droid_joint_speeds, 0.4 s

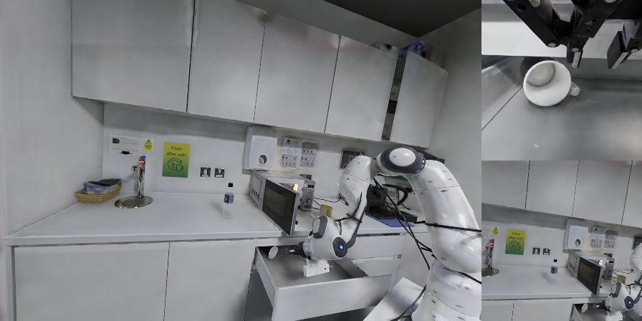R joints -4 26 34 -140 -126 130 152, 504 203 -94, 77 -15 -62, -19 -98 0, 34. Camera -28 909 466, 86 -50 -10, -49 -86 11

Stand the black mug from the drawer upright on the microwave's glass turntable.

[0.05, 0.22, -0.03, 0.12, -0.27, -0.15, 0.04, 0.61]
